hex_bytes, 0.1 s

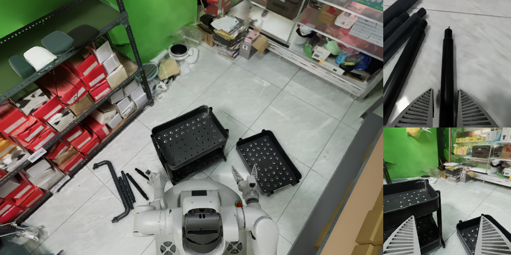R 274 1257 484, -1 38 93, 100 0 1, 119. L -377 1751 572, -39 88 26, 57 0 82, 45. Camera 1786, -2 85 52, 100 3 0

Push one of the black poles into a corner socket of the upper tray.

8008008008008008000117EF7FE8198008008009CE
